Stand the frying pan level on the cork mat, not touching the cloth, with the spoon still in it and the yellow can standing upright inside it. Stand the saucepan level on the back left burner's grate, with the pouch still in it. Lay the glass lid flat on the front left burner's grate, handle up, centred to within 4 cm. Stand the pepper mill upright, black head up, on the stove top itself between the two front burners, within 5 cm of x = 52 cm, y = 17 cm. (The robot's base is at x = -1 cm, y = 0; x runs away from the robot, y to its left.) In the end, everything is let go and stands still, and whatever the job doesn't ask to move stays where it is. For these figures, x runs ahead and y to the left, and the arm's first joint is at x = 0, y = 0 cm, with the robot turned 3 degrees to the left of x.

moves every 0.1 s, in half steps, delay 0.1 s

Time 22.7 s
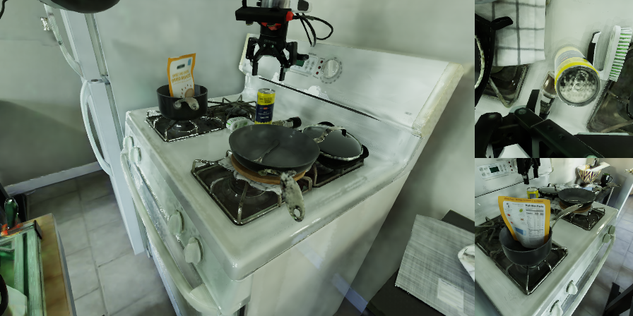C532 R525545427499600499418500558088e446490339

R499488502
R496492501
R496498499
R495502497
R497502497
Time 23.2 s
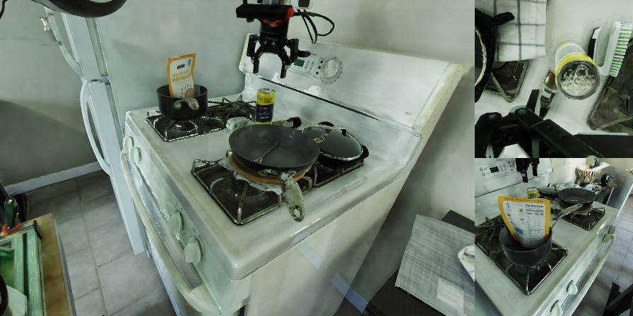C532 R525543428500600500418500557088e446491340

R497502497
R497502497
R497502497
R497502497
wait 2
R499496498
R499494498
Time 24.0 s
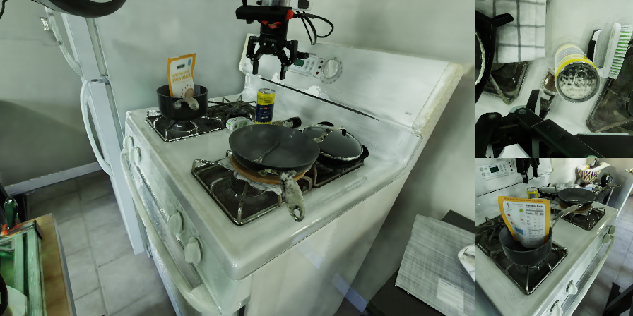C532 R525544427500600499418500557088e446491340

R500496500
hold
hold
hold
hold
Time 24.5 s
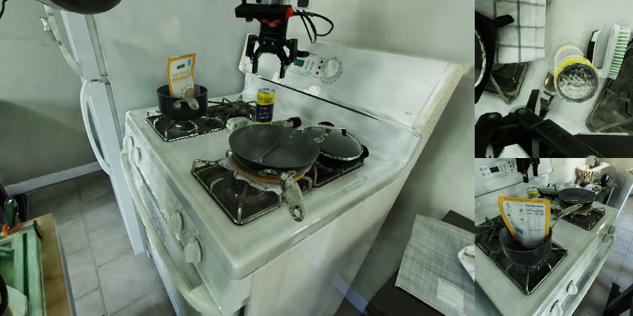C532 R525543427500600499418500557088e446490340

hold
hold
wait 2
R502522499
R502544501
R500570500
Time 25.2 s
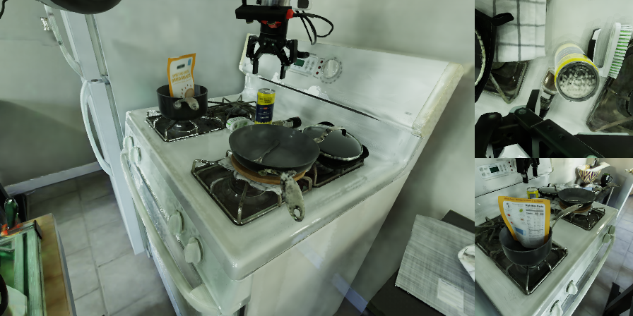C532 R525545428500600500418500557088e446490339

R498584499
R495582497
R495572495
R494544493
R494518493
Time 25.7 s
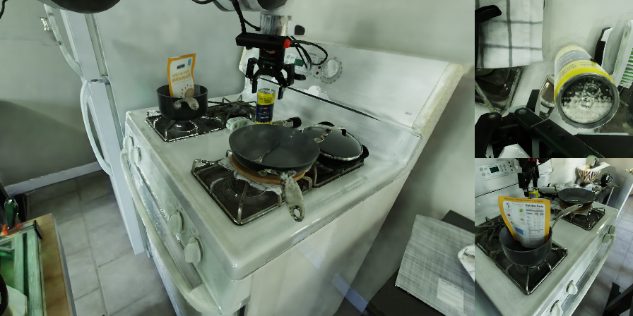C532 R526561428500600500417500556088e446490339

R496500493500502500460
R496490495500502500460
R498488494500502500460
R499492496500502500460
R499496498500502500460
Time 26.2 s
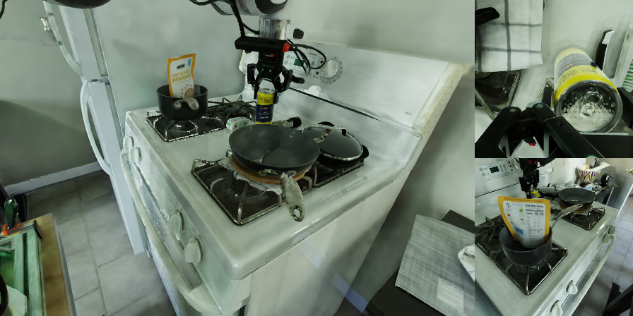C532 R525560428500600500417500556058e445489338

R498502499501502502460
R498484499501502502460
R497466497501502502460
R496446493
R494430487
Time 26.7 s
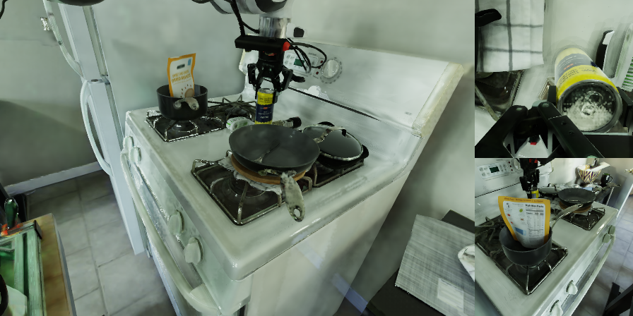C532 R525559427500600500418500557058e445487337

R492402471
R489382455
R493368423
R494364396
R498386361
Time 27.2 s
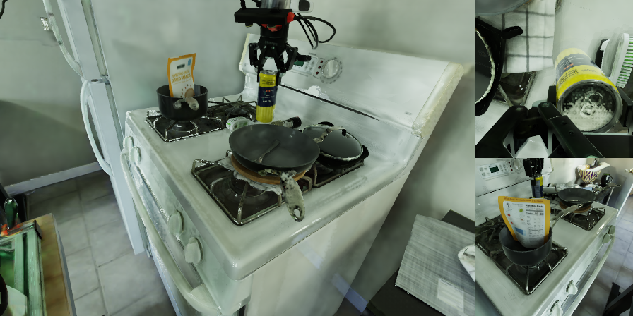C532 R526540418502600500418502558058e442480331

R500412338
R502450323
R502478316502500506490
R505510324504500505490
R507532334505500503490
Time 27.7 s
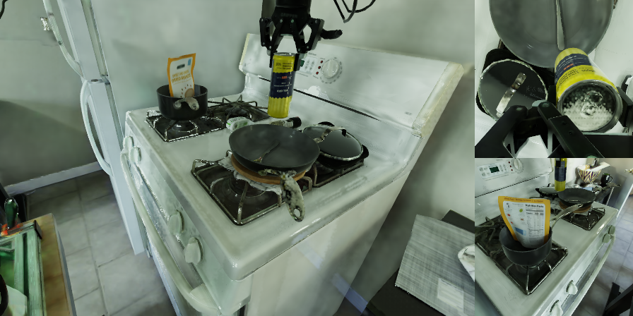C532 R530530385501600497418503558058e434467316

R504556368507500502490
R500570398509498502490
R496566447509498502490
R493554481509498502490
R493534506508500500490
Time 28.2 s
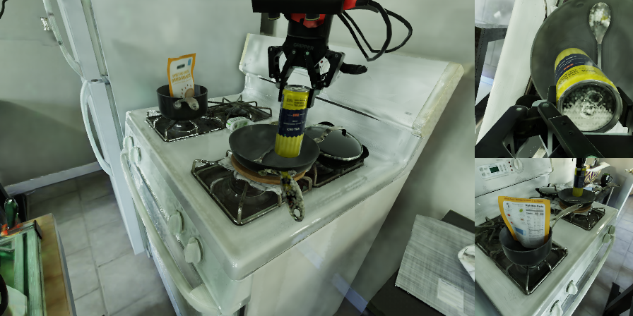C532 R532544363500600496418502558058e429461307

R498520515508500500490
R500502516508500500490
R500496516508500500490
R502496516509500502490
R502496516507500502490
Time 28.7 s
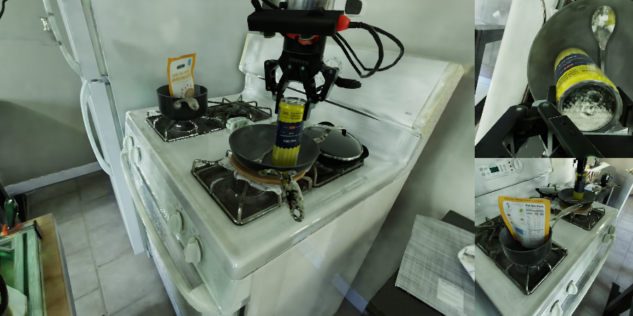C532 R531547363501600497418502557058e428461307

R503496518507500502490
R503496518507500502490
R504496515507500502490
R507496510
R508494506
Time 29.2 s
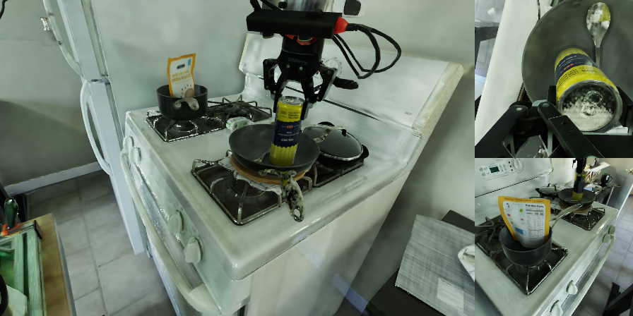C532 R530547364499600500418499557058e428461307

R509496504
R509496504
R507496504
R505496505
R505498503
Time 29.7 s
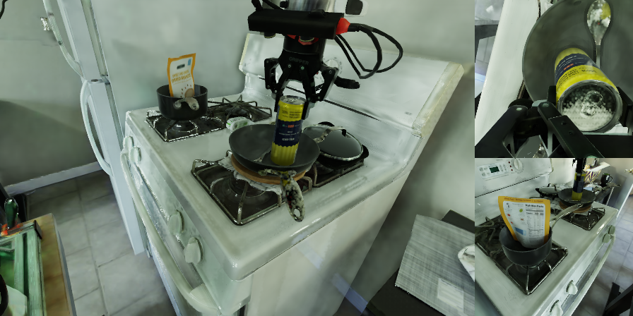C532 R531547364500600501418499557058e428461307

R502498501
hold
hold
hold
R497500497
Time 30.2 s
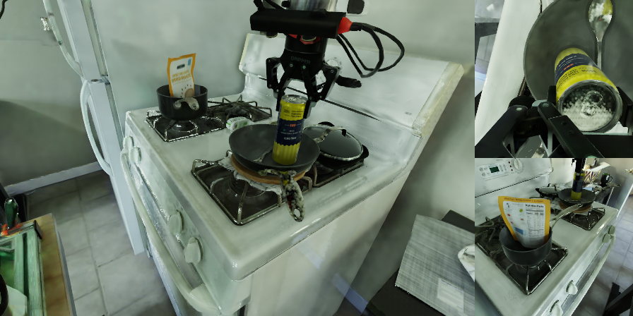C532 R532547365500600501418499557058e428461307

R495500497
R496500499
R496500499
R498498499
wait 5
R499500498499500498527
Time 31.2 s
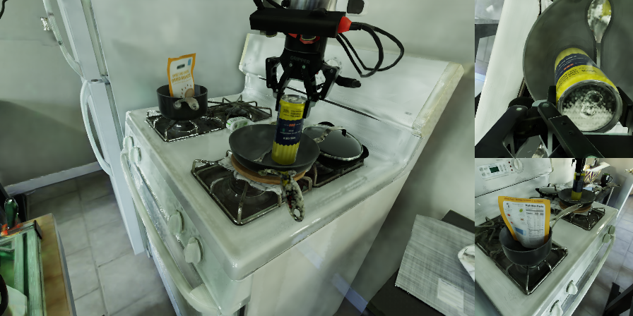C532 R532546365499600500418499557058e428461307

R499500498499500498527
R499500498499500498527
R498502499500500500519
R495478497498500501510
R495454497
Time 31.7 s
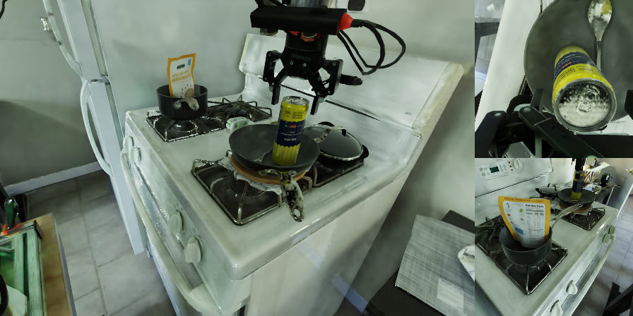C532 R532545365500600501418500557085e428461307

R492430502
R490418509
R471426537502496499500
R453440563504494499500
R426468600508490498492
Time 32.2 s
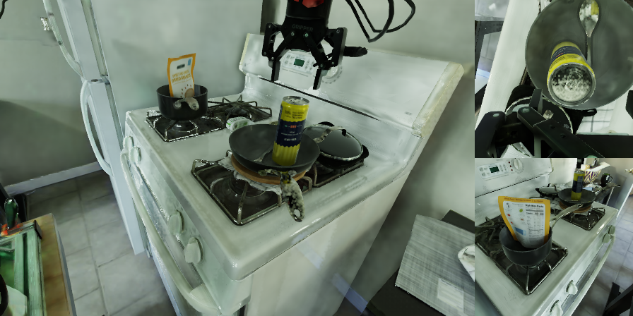C532 R529531368501600501417500555085e426460307

R405488628510488499492
R392512640510486499483
R389530643512488499489
R394550640513488496480
R397560635514488498489
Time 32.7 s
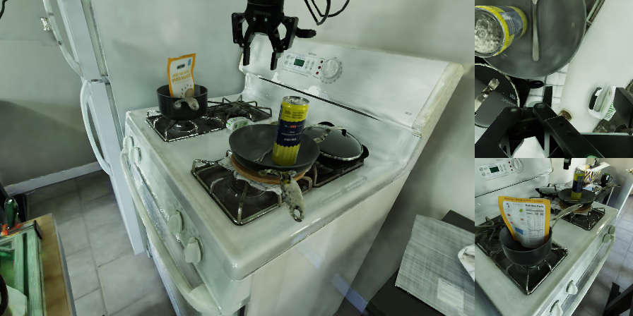C532 R511530395501600507411498546064e421459310

R397568631512488499485
R399570630512490499494
R403572635512488499500
R404574639512488499500
R412568631511488501500
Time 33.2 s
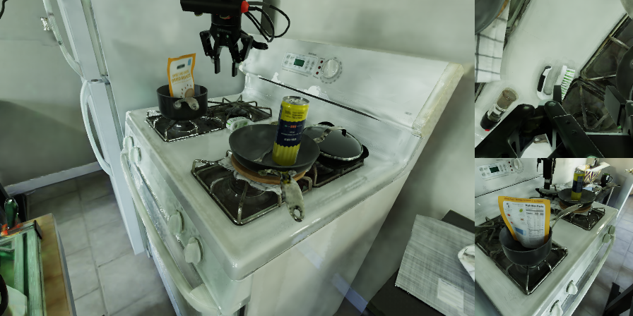C532 R490541420501599514407496535049e419460315

R422562622511490501500
R454544581506494500500
R484526548
R506514523
R514506515
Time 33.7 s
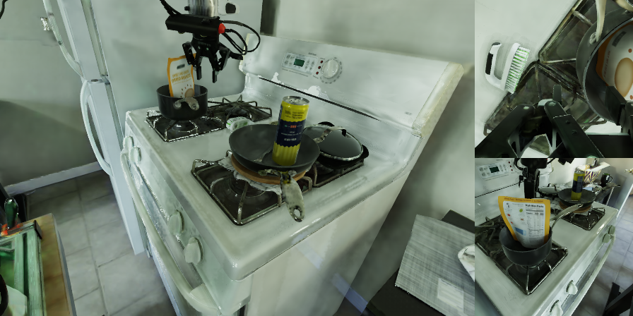C532 R479547434499598517405494530049e421462320

R513506511
R511510509
R510510507
R508510506
R505506503
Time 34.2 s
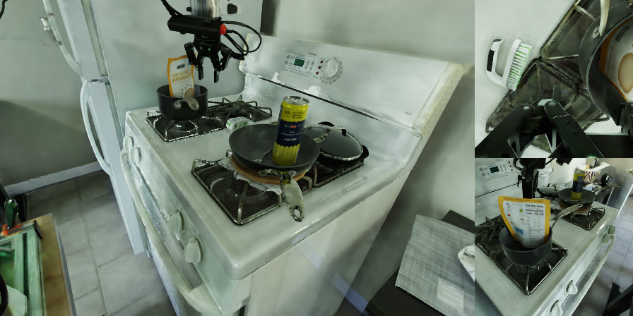C532 R480548435500598518405494531049e421463321

hold
hold
R498496501
hold
hold
